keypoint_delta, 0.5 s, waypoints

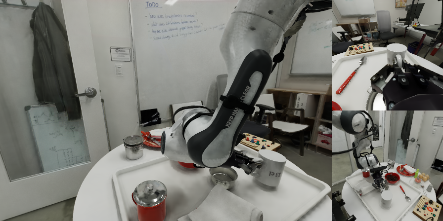R 299 315 449, 93 34 17, 17 1 -98, 16. Camera 415, -1 25 97, 100 3 0

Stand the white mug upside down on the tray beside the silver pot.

R498538500511480480505479511
